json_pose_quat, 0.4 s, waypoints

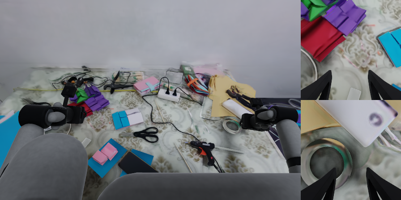R 491 -413 48, 48 -9 -87, -18 -98 0, 42. L 474 369 145, 65 -5 -76, -9 -100 0, 50. Base. Camera 63 60 654, 70 0 -72, 0 -100 1
{"right": {"position": [0.491, -0.413, 0.048], "rotation": [0.023, 0.964, -0.086, 0.250], "gripper": 0.042}, "left": {"position": [0.474, 0.369, 0.145], "rotation": [0.014, 0.937, -0.041, 0.346], "gripper": 0.050}, "base": [0.000, 0.000, 0.000]}

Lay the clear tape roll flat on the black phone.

{"right": {"position": [0.493, -0.408, 0.033], "rotation": [0.021, 0.965, -0.086, 0.249]}, "left": {"gripper": 0.052}, "base": [0.000, 0.000, -0.001]}
